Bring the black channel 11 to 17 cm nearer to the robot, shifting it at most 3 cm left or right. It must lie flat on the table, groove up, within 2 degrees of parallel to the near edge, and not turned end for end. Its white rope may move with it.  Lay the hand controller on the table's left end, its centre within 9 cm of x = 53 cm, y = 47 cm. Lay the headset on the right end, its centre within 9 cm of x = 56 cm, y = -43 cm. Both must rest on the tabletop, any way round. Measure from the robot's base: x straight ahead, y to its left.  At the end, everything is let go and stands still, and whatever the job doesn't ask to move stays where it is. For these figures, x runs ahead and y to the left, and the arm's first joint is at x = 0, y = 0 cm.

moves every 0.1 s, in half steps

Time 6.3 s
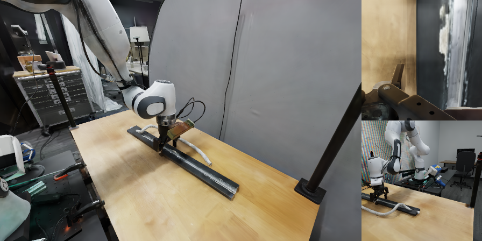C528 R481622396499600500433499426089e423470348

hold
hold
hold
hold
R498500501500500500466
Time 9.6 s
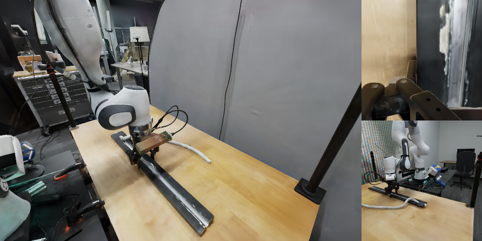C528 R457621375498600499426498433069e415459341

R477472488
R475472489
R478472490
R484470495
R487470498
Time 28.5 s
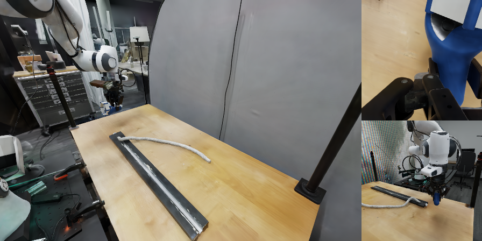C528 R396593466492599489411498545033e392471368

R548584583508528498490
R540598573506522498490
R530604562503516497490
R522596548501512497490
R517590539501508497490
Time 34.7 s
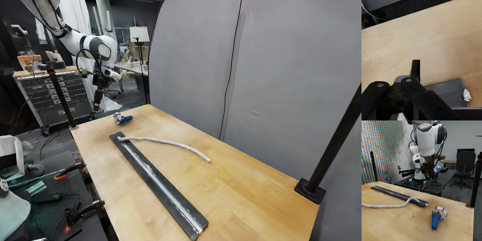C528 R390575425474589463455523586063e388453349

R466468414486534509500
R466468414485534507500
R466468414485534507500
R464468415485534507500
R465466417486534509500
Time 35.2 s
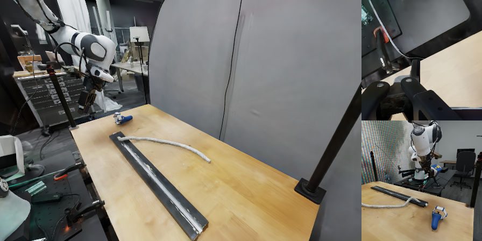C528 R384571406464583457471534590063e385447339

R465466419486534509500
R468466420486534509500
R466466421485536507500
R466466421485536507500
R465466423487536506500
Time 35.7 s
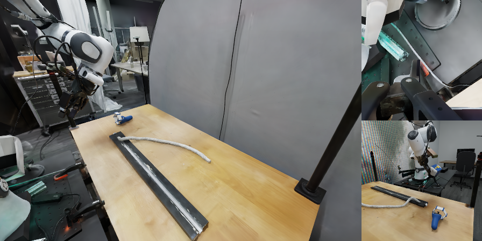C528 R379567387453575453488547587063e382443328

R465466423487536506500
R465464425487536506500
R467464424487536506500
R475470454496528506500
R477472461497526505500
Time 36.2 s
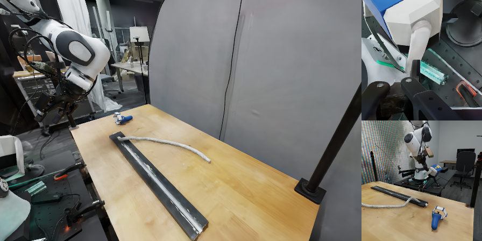C528 R374563370443568454502557582063e379440316

R477474468497526505500
R477474468496524506500
R482478483499520504500
R484478490501518504500
R486478494501518504500
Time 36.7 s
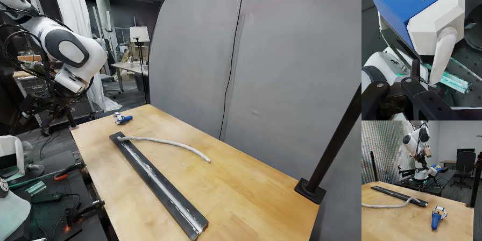C528 R371561362438565455508562578063e376440309

R486478496501518504500
R489480499501516504500
R490480503503514503500
R491482505503514503500
R491482505503514503500
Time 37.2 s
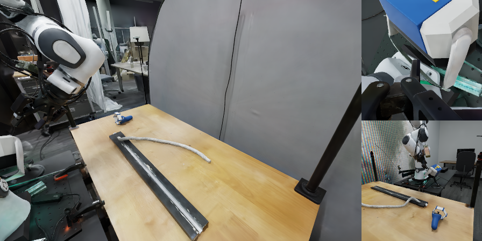C528 R370560358436563456511564576063e374440305

R489482506504514505500
R491482511506512504500
R493484517506512504500
R497484522507510502500
R497484524507510502500
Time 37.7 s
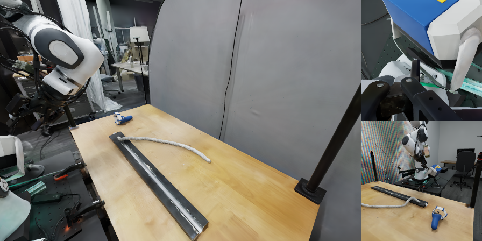C528 R369559355435562457513566574063e373440303

R497484524508508504500
R497486524508508504500
R499488521505506503500
R501490516
R502494512
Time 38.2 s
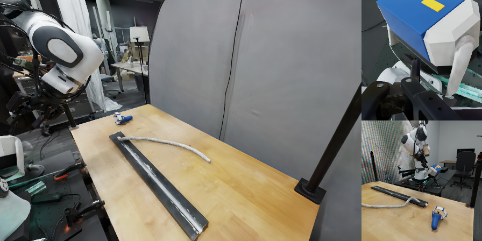C528 R368558358433563461515564576063e373440301

R502496508
hold
hold
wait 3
R505526488498498494500
R509548476497494490500
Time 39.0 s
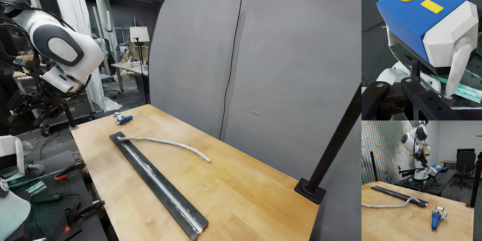C528 R369557358433563461515564576063e373440302

R514572464495492485492
R518592452493488479492
R519600448495486477491
R518600446494486475500
R514598445495486477494
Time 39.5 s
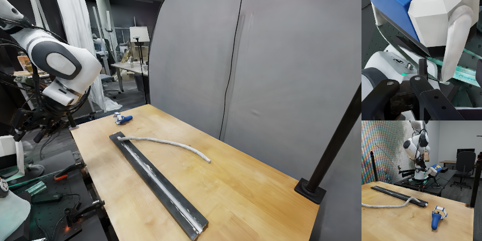C528 R370569352440567456518565574051e374440305

R509596444495488478500
R494592443496490482500
R482586443498490486500
R475574449499492490500
R471564457500494494500
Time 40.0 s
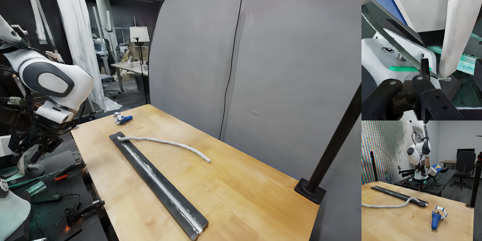C528 R369584343447570452520566573047e376440312

R475552468503496495500
R477544474503496497500
R484532482505494496500
R489524487506494498500
R493518492506494498494
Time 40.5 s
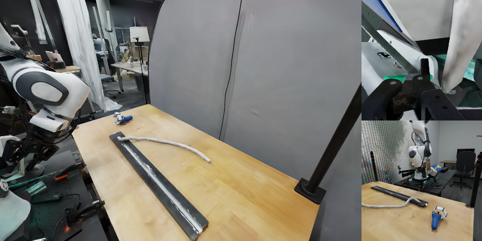C528 R365590339448570451522566572047e377440315

R496514493506494498494
R496514493506494498460
R496514493506494498460
R496510493504494499462
R498506494502496499472
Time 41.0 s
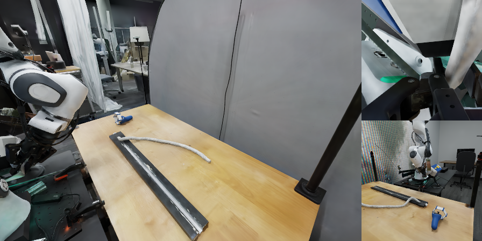C528 R365591339449571452521565573024e377440316

R499504496502498499476
R499504496502498499476
R499504496502498499476
R499504496
R499504496
R499504496
R499504496
R497494499494496494490
R498484501486496488490
R499470504472496478490
R499454509461496471490
R496444514455496466490
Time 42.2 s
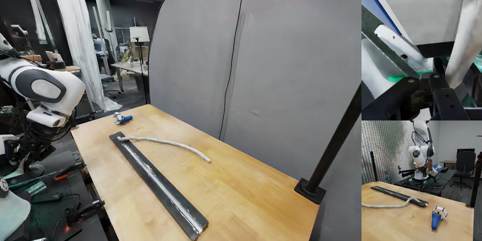C528 R365590339455571445525569568024e376440316

R495440516454496467490
R494438521452496467490
R497436524450496468490
R507430534450496470490
R517422541453496471490
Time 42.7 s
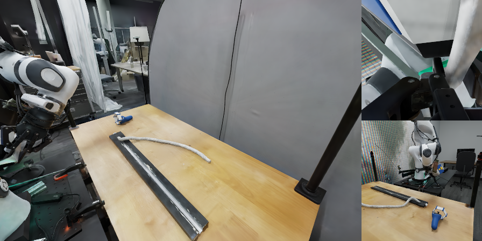C528 R363580342472561426541577549024e375441322

R531414549457498476490
R539408555461498477490
R546406557464498478490
R548404556464496480490
R541426542472496486490
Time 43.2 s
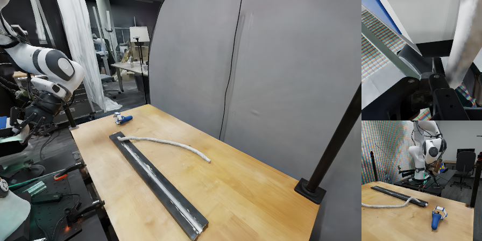C528 R367568350481550416551579535024e378443330

R532448528479498492490
R525464513484498497490
R522470503487498498490
R521470501489498497490
R521468501491500497490
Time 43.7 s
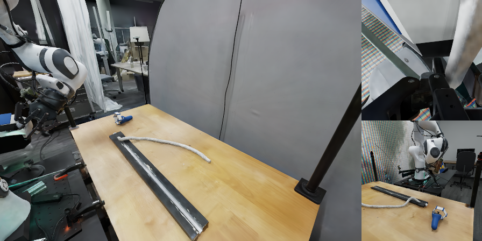C528 R368565353482546413553579531024e379445334

R518472503493500498490
R513478500
R506488498
R503494495
R501500496
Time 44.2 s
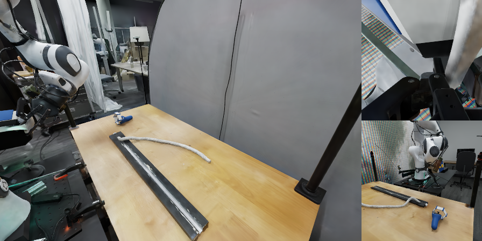C528 R370562353483544412554579529024e380445334

hold
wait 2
R522498516499496496490
R546494533498494492490
R560492548497492490490
R568490560495492491490
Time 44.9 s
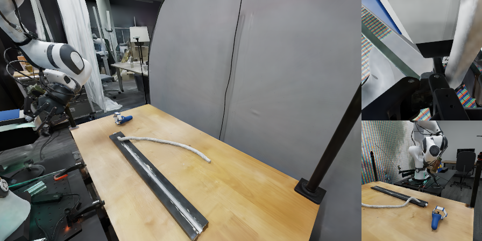C528 R377561356488544411555577531024e381445336

R570492568495492491490
R570492568494492489490
R571494570494490489490
R573494569493490490490
R570494568493490490490
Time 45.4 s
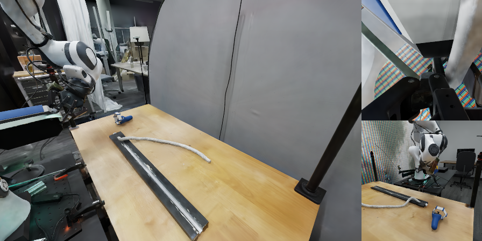C528 R390559366496543410559574532024e385449343

R573496563494490489490
R576498560495490491490
R579498555495488491490
R583498549496488493490
R586500544494486496490
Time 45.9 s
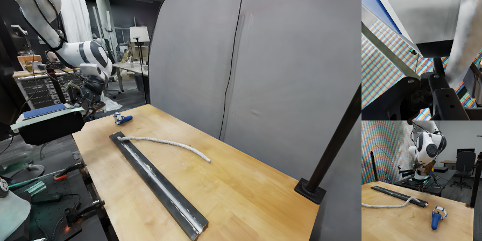C528 R407557376506540409564569534024e389454351

R586502539495486497490
R588504531496486499490
R590506524496486501490
R588508520496486501490
R590508511496486501490
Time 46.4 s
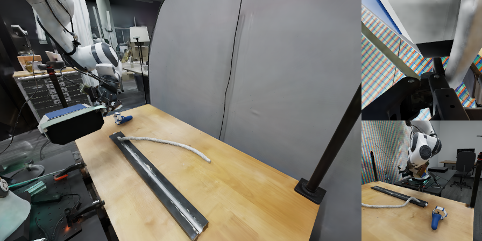C528 R425557379514537408565567537024e392458355

R592512504499486503490
R589514501499484503490
R591520494501484504490
R589524490502484506490
R588526486502484506490
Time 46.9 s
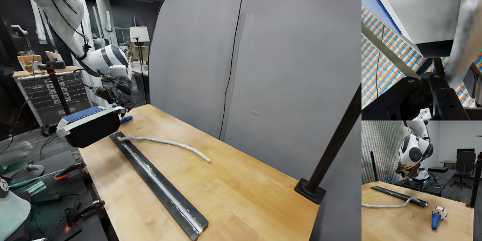C528 R443558376520535408564566539024e396459355

R587526482502484508490
R587528478502482508490
R584528475502482508490
R584526475502482508490
R584526473502482508490
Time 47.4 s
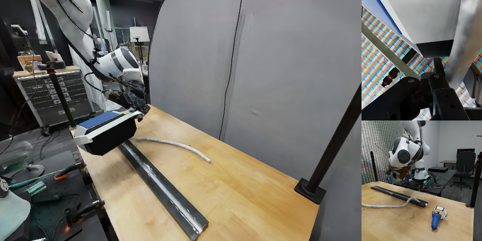C528 R460561371524535410562566542024e400460354

R584526475502480508490
R584526475501480508490
R585526477501480508490
R583526477501480508490
R586528479500480506490
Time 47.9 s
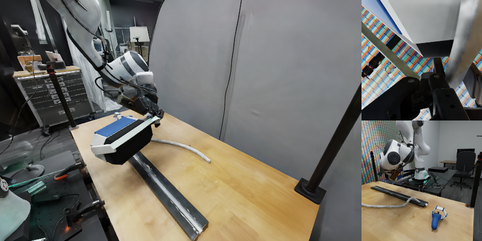C528 R477563364530535411559566546024e405460352

R587528478500480506490
R586528479501480508490
R586528479501480508490
R588526480501480508490
R587526482501480508490
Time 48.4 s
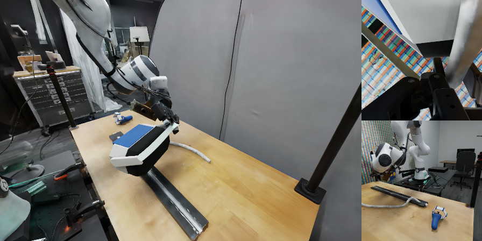C528 R493566357535535413556566549024e409462351

R588526486501480508490
R591526488501480508490
R592526491501480508490
R592526491501480508490
R594526491500480506490
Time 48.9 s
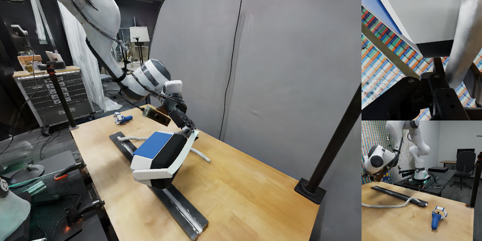C528 R509568350540535416553566553024e415464349

R594526493500480506490
R594528493500480506490
R595528495501480508490
R597528494499480509490
R597528494499480509490
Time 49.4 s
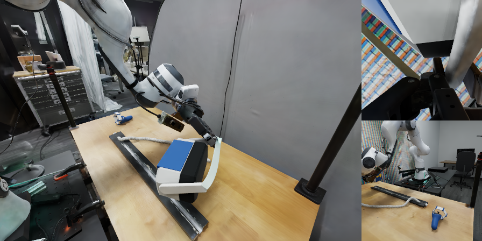C528 R524571344544536418550566556024e420468348

R599528495498478507490
R599528495498478507490
R598528498498478507490
R598528498498478507490
R600528497498478507490
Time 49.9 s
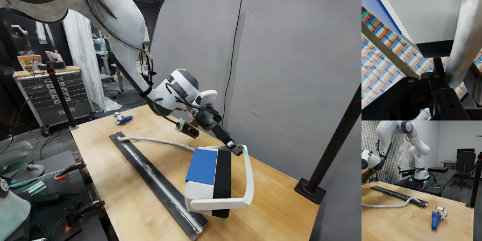C528 R542573337550536421546566559024e427474347

R600532497498478507490
R601534499498478507490
R599544500498480507490
R595552501498480507490
R587566503498480507490
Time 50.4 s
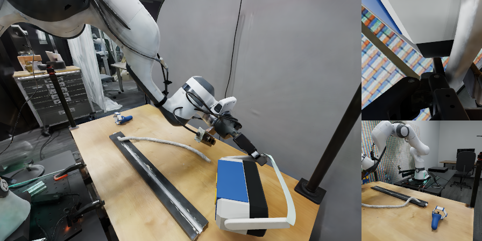C528 R558578330553536423543566561024e435482345

R580578506498480507490
R567588512497482505490
R554588516497484505490
R541576523497486505490
R534566527497486505490
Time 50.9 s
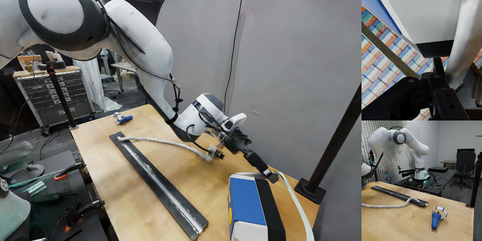C528 R566590326554536424541567562024e441493344

R528556529499486504490
R524550528501488504490
R521544527501488504490
R519540525501488504490
R515538527501488504490
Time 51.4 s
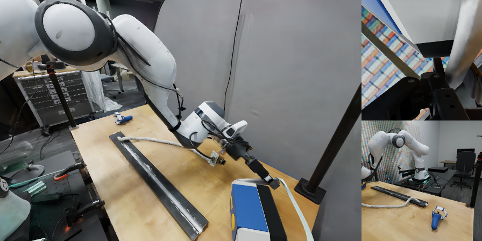C528 R568596326555536425541567562024e443499345

R513538527501488504490
R511538526501488504490
R511536526501490504490
R509530527503490503490
R509526527503490503490
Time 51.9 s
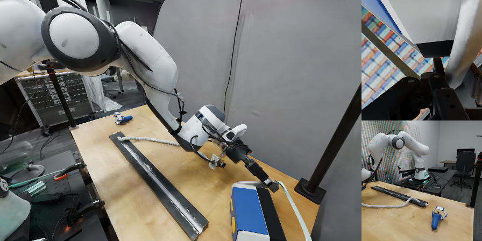C528 R569600326555535425540568561024e444503345

R508522525503490503490
R506520525503490503490
R506520525503490503490
R506520525503490503490
R506520525503490503490
R505518522501492504490
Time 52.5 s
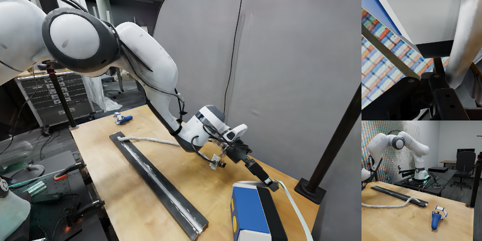C528 R570600328557536426538568563024e444503345

R501516516
R497514511
R496512506
R495510504
R496510501
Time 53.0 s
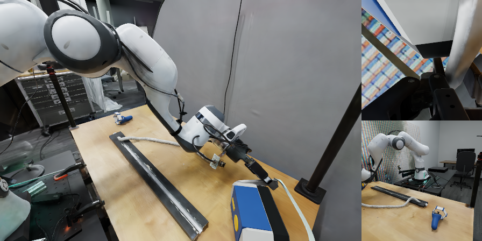C528 R570601329558536427536569563024e444504346

R496510501
R496510501504500499529
R496510501504500499529
R496510501504500499528
R496502495501502497519
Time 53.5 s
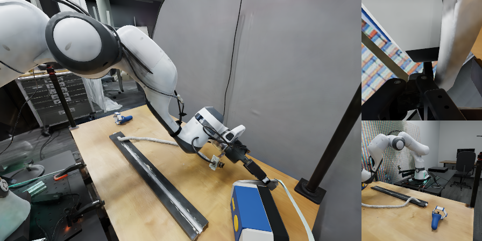C528 R570603331559537428535568564047e444504346

R498494492499504498510
R499492490
R499492490
R499492492
R498492492
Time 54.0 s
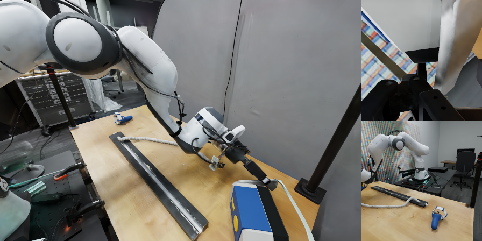C528 R570603330559537428536568564052e444504346

R497494497
R497496499
hold
hold
R481490521
R466482538
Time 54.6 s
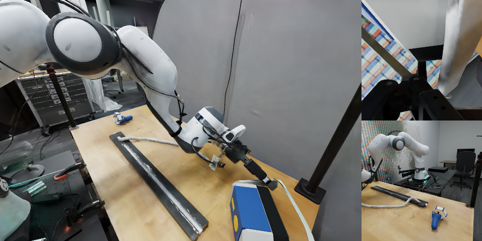C528 R570602330558536427537568564052e444504346

R454474553
R448472555
R445472545
R454480527
R459484515
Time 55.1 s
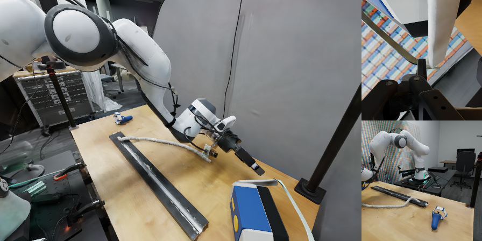C528 R565598340559535428537568563052e441500350

R465488509
R467490509
R468490510
R468490510
R468490512
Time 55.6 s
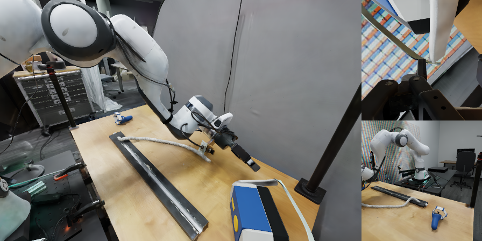C528 R562596342559536427537568563052e439498351

R468490510
R471492509
R474494504
R479496499
R480498496
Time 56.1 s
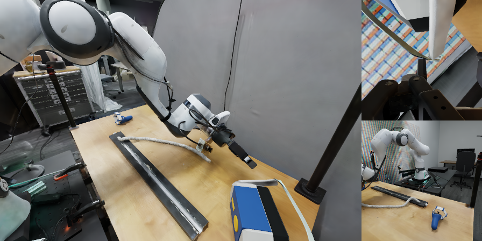C528 R560595344559536427537568563052e438496352

R482498495
R482498497
R485496499
R489496499
R494498500
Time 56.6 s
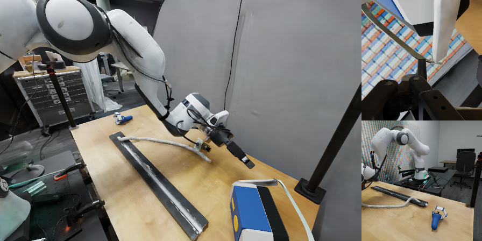C528 R558595344558537427537568564052e437495352

hold
hold
hold
R504502501
R504502501
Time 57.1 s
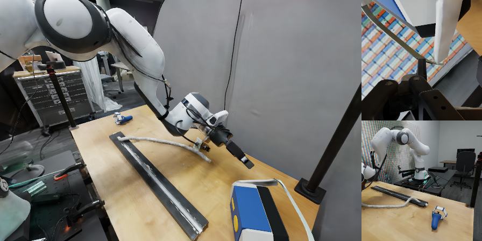C528 R558595344558537427537568564052e437494352

R504502501
R504502501
R504502501
R504502501
R504502501
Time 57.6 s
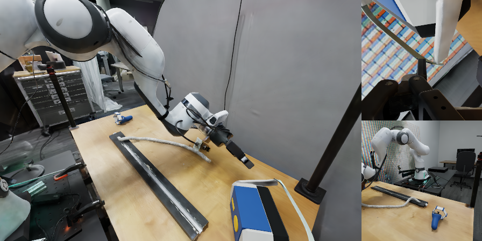C528 R558595344558537427537568564052e437494352

R504502501
R504502501
R504502501
R504502501
R504502501
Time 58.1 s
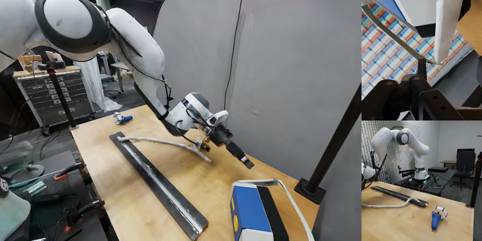C528 R558594344558537427537568563052e437494352

R504502501
R504502501
R504502501
R503502501
done
